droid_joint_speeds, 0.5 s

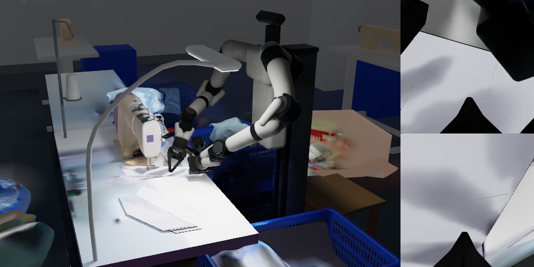R joints -11 41 -45 -118 -87 -20 -49, 420 -2 15, 45 33 -83, 11 90 42, 0. L joints -33 55 -71 -103 15 -2 -30, 330 35 15, 4 -76 -65, -100 -1 -6, 0. Camera 896 1710 819, -31 -89 -34, -94 33 0

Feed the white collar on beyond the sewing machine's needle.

[0.18, 0.20, -0.06, -0.48, -0.01, 0.46, -0.37, 1.00, -0.09, -0.03, 0.11, 0.01, 0.13, 0.03, -0.24, 1.00]
